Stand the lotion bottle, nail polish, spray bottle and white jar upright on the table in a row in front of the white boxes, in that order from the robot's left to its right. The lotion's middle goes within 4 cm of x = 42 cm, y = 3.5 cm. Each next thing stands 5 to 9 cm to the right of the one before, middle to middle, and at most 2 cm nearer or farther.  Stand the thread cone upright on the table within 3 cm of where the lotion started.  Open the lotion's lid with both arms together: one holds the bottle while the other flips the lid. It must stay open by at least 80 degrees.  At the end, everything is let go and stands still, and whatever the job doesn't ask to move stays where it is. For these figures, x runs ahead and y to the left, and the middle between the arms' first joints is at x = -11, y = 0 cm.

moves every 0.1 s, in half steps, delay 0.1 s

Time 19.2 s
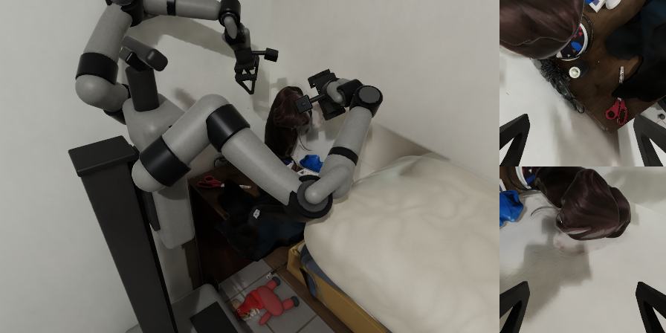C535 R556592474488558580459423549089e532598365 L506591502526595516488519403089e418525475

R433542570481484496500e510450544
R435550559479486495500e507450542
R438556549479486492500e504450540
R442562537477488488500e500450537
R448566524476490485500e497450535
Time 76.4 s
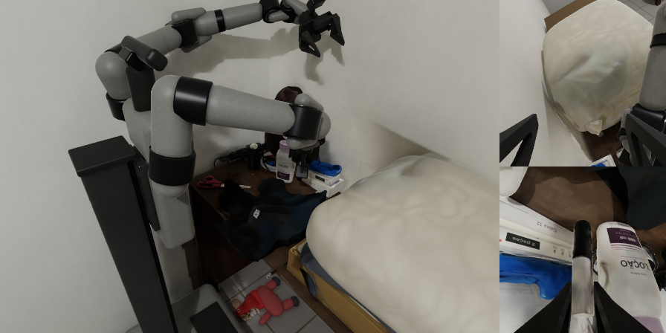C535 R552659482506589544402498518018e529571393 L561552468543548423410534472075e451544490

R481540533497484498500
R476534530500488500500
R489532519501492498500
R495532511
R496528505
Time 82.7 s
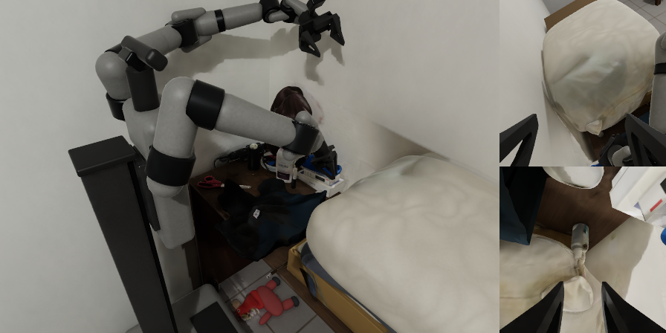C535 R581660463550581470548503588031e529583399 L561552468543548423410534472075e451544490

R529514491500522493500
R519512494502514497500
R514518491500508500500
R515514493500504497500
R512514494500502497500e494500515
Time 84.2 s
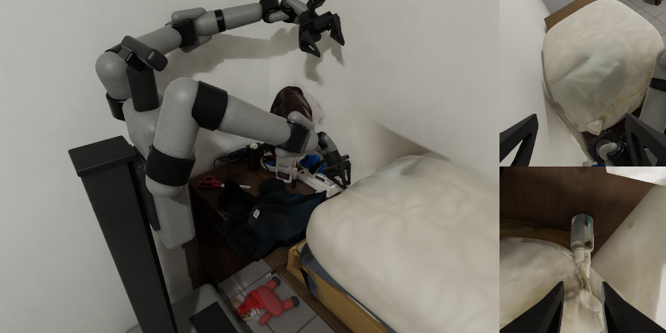C535 R591667458548579461563500578031e526587408 L561552468543548423410534472075e451544490

hold
R505508496
R510516493
R518534481
R523546475500502500500
R523546475
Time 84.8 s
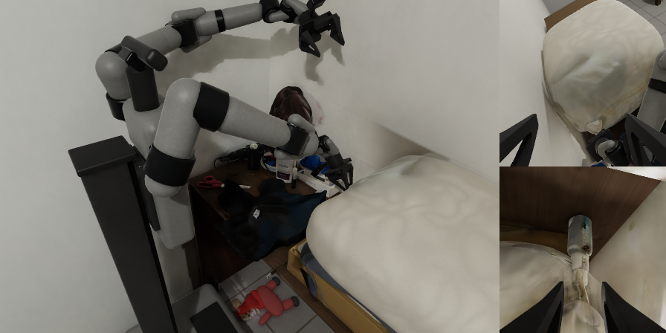C535 R594671456548579462563500578031e526589408 L561552468543548423410534472075e451544490

R520540480
R510526490
R502514497
R502506501498498499494
R502500501498498499494
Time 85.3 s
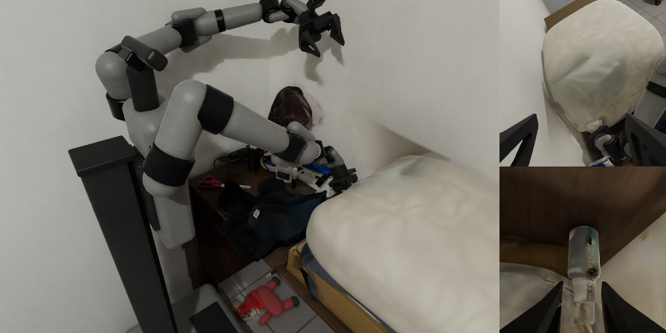C535 R597678452547579461563500577030e525594409 L561552468543548423410534472075e451544490

R500502500500500500488
R500502500500500500488
R500502500500500500488
R500502500500500500489
R500500500500500500494
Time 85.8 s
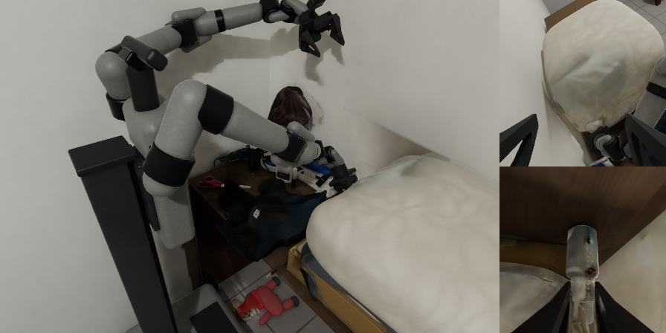C535 R598678452548579461563500577020e525594410 L561552468543548423410534472075e451544490

R500502500500500500494
R497498500500500500494
R495496504500500500504
R485490511
R476484520
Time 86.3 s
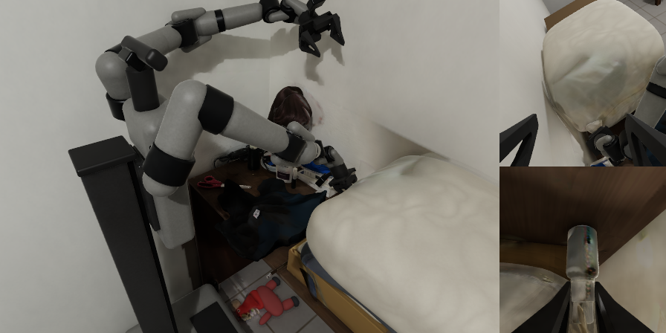C535 R597678453548579462563500578020e525594410 L561552468543548423410534472075e451544490

R481486513
R483476513
R481468513
R483468513
R495470504
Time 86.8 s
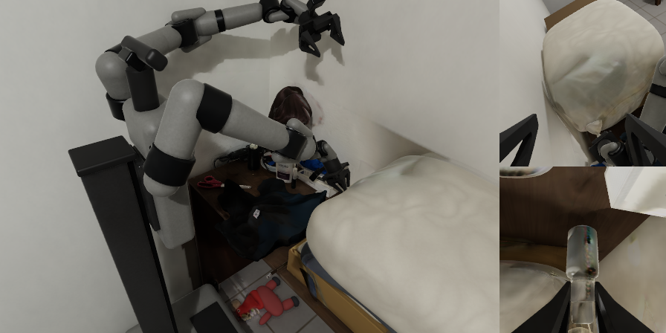C535 R592674458548579463562500579020e525592409 L561552468543548423410534472075e451544490

R500482493
R501492491
R499498494
R499498494
R498498496
R496498495
R499496494
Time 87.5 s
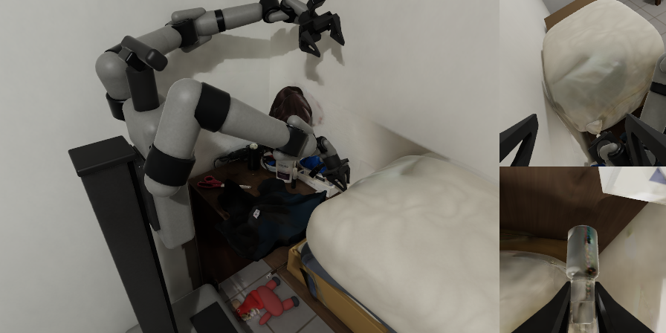C535 R592671458548579462562499578020e526590409 L561552468543548423410534472075e451544490

R501496498
hold
hold
hold
R493492503500496500500
R488484503503492500500
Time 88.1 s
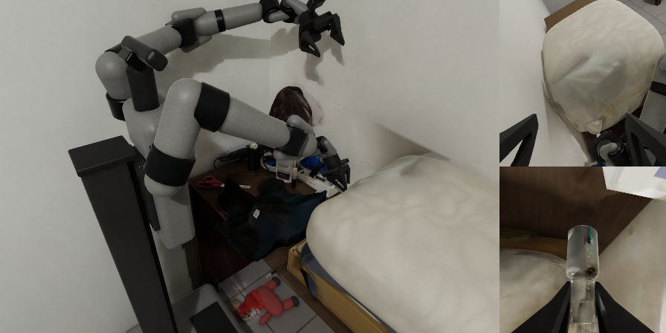C535 R591671458548579462562500578020e526589408 L561552468543548423410534472075e451544490

R473464507504482498500
R464450509504476498500
R459446515505470496500
R460448521506466495500
R461468524502464497500
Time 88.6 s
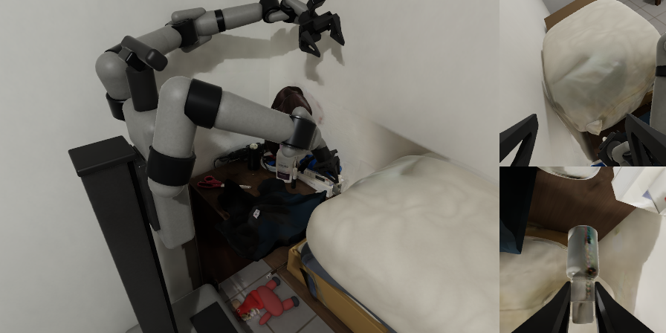C535 R581662461555580474546497589020e528580400 L561552468543548423410534472075e451544490

R466486527500462497500
R467500533497460498500
R466504537496460495500
R466502540498460496500
R465504542498460496500
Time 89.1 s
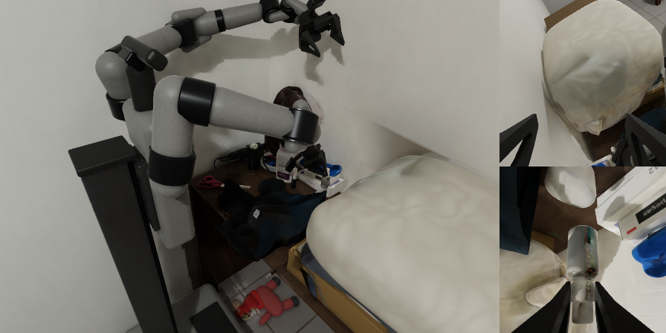C535 R572660468561578491517498599020e528575396 L561552468543548423410534472075e451544490

R463506538498460496500
R464512533497460498500
R463518528499458502500
R465522522500460503500
R467534511500464503500
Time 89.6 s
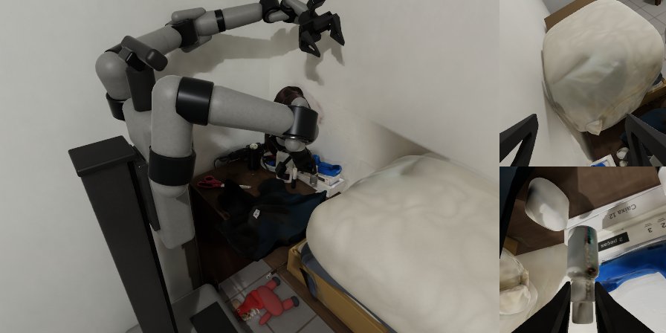C535 R563663476562578511483500599020e528574395 L561552468543548423410534472075e451544490

R475540507499470502500
R485528504499482502500
R489530502499492502500
R495530504500494500500
R494532505502492501500
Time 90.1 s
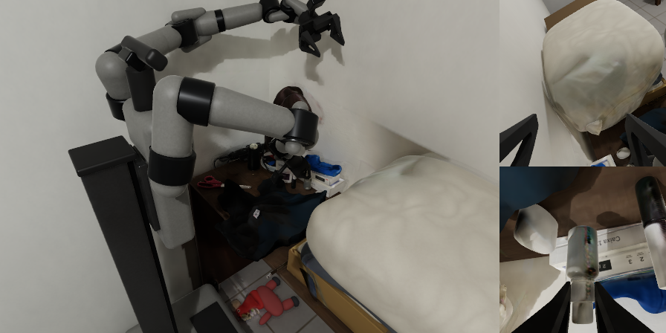C535 R559670477558579520468500595020e528575394 L561552468543548423410534472075e451544490

R492530504502494501500
R498522503
R496518502
R498516503
R499516504
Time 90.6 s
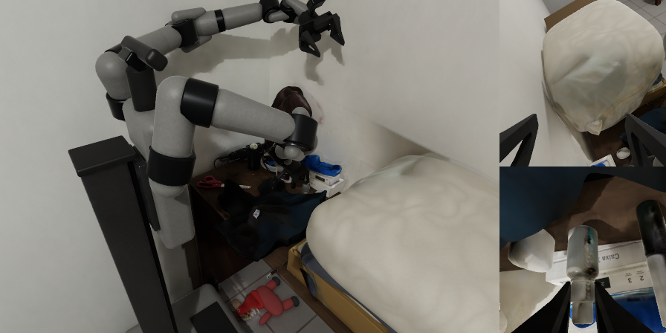C535 R558675477557579521466500594020e528579395 L561552468543548423410534472075e451544490

R499516504
R496512505
R496510505
R498506506
R498504503
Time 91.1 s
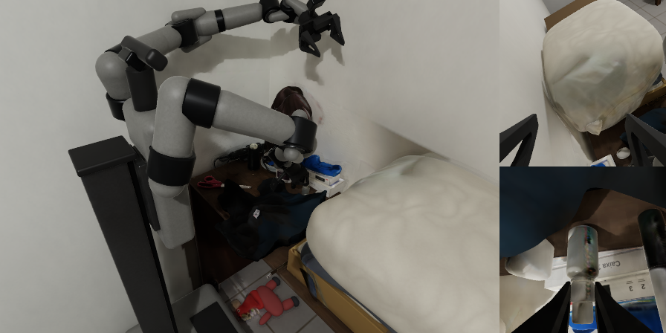C535 R558677477557579521466500594020e528581396 L561552468543548423410534472075e451544490

R498504503
R498504503
R499502504
hold
hold
